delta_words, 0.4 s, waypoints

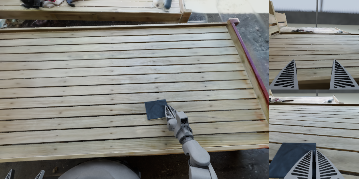R 211 769 175, -14 62 77, 99 1 17, 8. L -453 629 -139, 3 36 93, 100 -2 -2, 119. Camera 790, 1 93 36, 100 -1 0

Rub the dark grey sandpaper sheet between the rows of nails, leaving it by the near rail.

R right 7 up 2 away 5 tipright 1 close 8
